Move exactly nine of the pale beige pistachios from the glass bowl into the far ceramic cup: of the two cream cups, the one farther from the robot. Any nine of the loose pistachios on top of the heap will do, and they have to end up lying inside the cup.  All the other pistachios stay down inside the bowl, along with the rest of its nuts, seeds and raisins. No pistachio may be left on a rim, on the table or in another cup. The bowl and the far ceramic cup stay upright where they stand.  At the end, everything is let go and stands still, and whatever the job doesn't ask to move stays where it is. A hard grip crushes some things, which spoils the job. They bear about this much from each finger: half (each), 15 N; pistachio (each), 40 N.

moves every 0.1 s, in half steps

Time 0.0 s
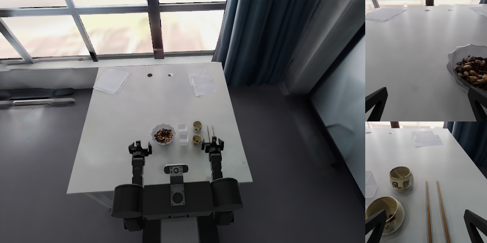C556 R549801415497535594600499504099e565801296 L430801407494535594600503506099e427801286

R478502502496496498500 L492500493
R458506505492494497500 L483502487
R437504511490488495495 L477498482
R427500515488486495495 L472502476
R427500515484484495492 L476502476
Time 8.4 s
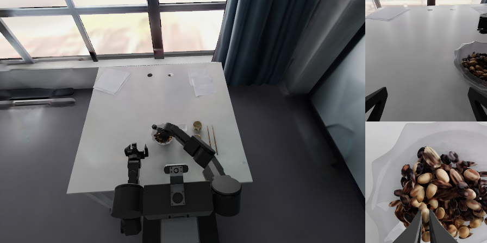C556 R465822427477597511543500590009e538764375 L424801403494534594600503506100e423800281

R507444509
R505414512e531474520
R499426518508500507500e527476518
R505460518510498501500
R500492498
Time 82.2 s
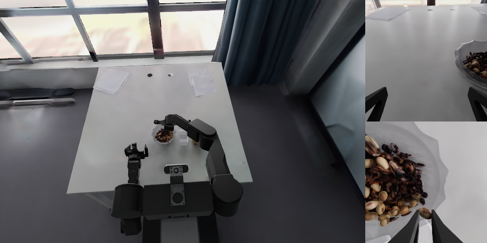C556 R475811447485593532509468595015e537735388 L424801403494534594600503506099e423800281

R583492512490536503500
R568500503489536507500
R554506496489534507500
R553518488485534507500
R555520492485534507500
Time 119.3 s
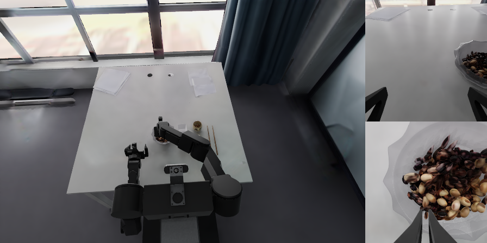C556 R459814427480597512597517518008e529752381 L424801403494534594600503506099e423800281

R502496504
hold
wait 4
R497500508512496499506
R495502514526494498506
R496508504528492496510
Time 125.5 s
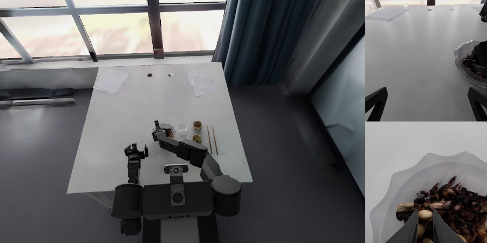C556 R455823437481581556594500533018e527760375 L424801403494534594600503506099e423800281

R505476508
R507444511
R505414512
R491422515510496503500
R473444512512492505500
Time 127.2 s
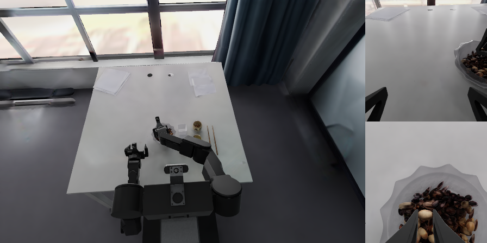C556 R458813438481581555595500533018e532756379 L424801403494534594600503506099e423800281

R551490512494500498500
R575488522492500495500
R588492525490502495500
R581494520486502495500
R573494515484502497500
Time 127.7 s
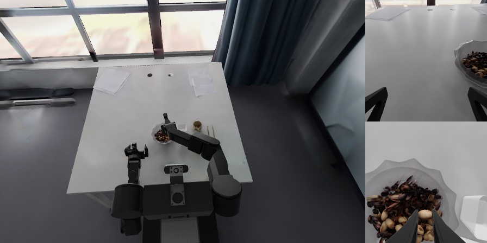C556 R474811441484587547594499533018e544753382 L424801403494534594600503506099e423800281

R575492520486502497500
R581494520484502495500
R585494522484504495500
R582492524484504495500
R582496524482504495500
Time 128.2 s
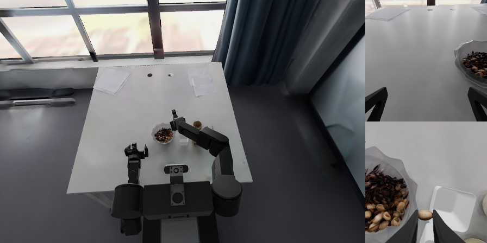C556 R490809444488593534593499536018e555747384 L424801403494534594600503506099e423800281

R586496526484506495500e540488499
R594498529484508493500e538490497
R594502527482508495500
R594502527484508495500
R594496529486510495500
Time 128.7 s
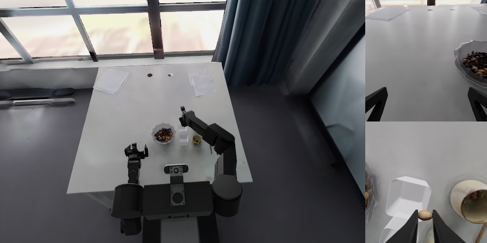C556 R508808449493598520593499537018e562743384 L424801403494534594600503506099e423800281

R592496525486510495500
R587498522488508495500
R561500516492508497500
R553506514494508500500
R547512509494504500500
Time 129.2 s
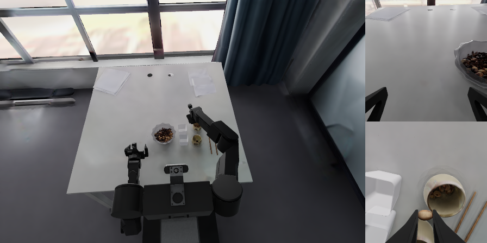C556 R520808452496599514593499536018e566740385 L424801403494534594600503506099e423800281

R551512512496506500500
R545508511496508500500
R533512508496508500500
R522514508
R516518505
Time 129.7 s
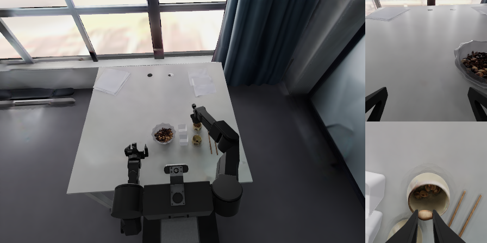C556 R527810454497599512594498534018e567739384 L424801403494534594600503506099e423800281

R508518501
R502520498
R504524498
R506524496
R506520494
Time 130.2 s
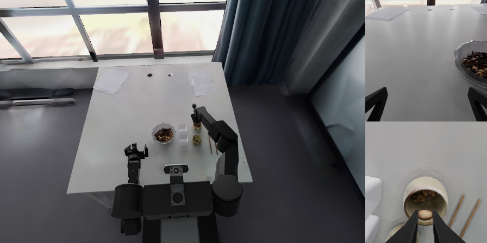C556 R527812456497599513594498534018e565739385 L424801403494534594600503506099e423800281

R505516492
R503514492
R503514492
R503512492
R503514492
R503514492
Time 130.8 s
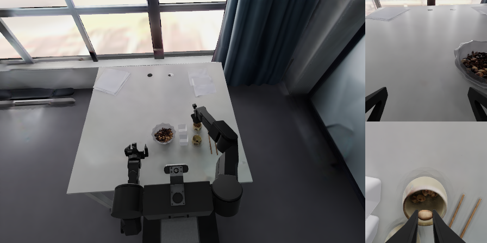C556 R528812456497599513594499533018e565740385 L424801403494534594600503506099e423800281

R503512492
R500508494
R500504498
hold
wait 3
R496512502
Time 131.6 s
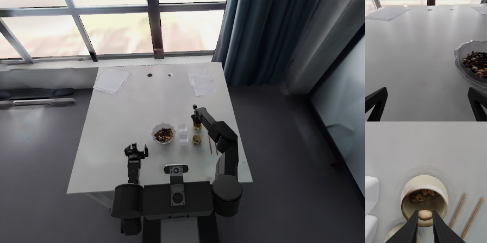C556 R528814455497599512594499533018e565740385 L424801403494534594600503506099e423800281

R494524504
R496532502
R504534500
R510530503
R510526503
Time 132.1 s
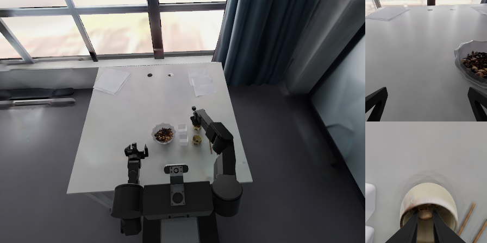C556 R527821456495599512594500533018e560742385 L424801403494534594600503506099e423800281

R506514502500502498514
R506504500500500498506
R506502500
R508500501
R508500501
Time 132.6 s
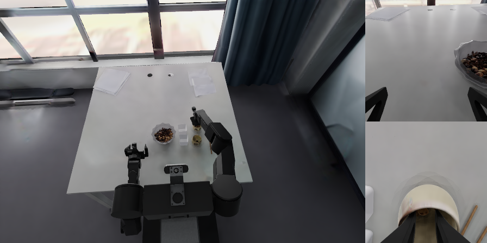C556 R526822456495599512594501533024e558743385 L424801403494534594600503506099e423800281

R508500501
R504500500
R506494506
R509488511
R511468511
R505448508
R499422512
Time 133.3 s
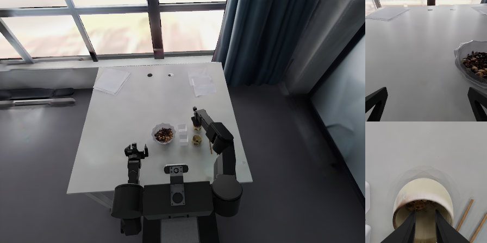C556 R529819455497600509595500532024e561742385 L424801403494534594600503506099e423800281

R497408512506498500500
R497418492508496503500
R498432470508494505500
R503454458504494504507
R501472460502494502507
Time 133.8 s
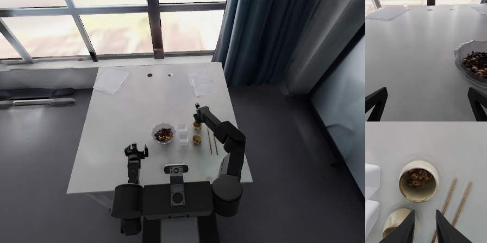C556 R532805450498599512595498531028e576738382 L424801403494534594600503506099e423800281

R493486463500494502500
R492490475
R501488482
R505490482
R505492482e520482497
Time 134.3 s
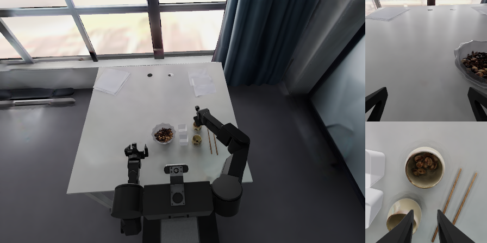C556 R531804444496599511595500532030e581739380 L424801403494534594600503506099e423800281

R503492484e518478499
R507486488
R502472498506498500500
R500474498
R502480502
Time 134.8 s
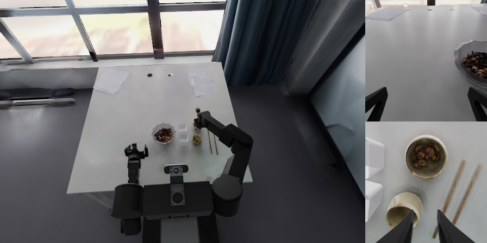C556 R532804440497599510595500532030e584737379 L424801403494534594600503506099e423800281

R500484504e504480504
R500484506e502480506
R503482508
R501480510
R501482508
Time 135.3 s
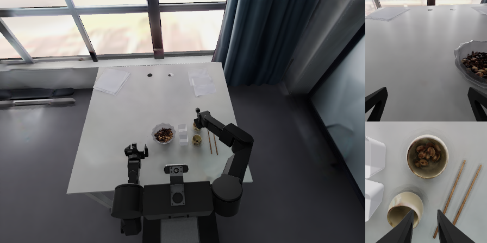C556 R532804440496599511595500533030e584736379 L424801403494534594600503506099e423800281

R502486506
R502494502
hold
hold
hold
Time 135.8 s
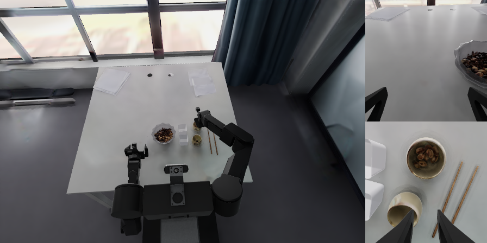C556 R532803440496599511594500533030e584735379 L424801403494534594600503506099e423800281

hold
hold
hold
hold
hold
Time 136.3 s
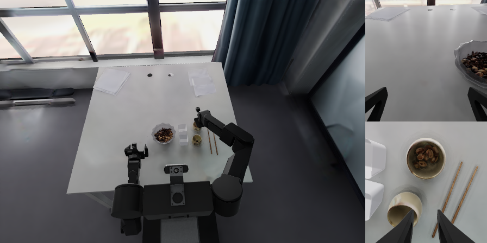C556 R532803440496599511594500533030e584735379 L424801403494534594600503506099e423800281

hold
hold
hold
hold
hold
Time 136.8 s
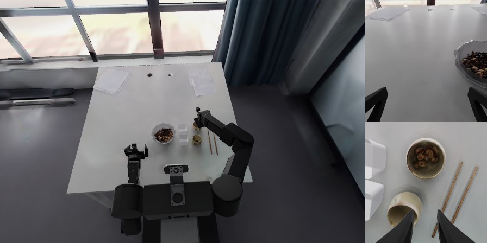C556 R532803440496599512594500533030e584735379 L424801403494534594600503506099e423800281

done
